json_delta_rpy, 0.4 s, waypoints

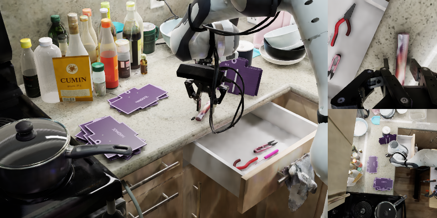R 602 -198 17, -3 0 -100, 89 45 -2, 41. Camera -243 638 764, 66 -52 -54, -62 -78 0

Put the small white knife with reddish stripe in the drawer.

{"arm": {"position": {"x": 5.0, "y": -1.3, "z": -5.5}, "rotation": {"roll": -0.5, "pitch": -1.5, "yaw": -1.0}, "grip": 0.00}}
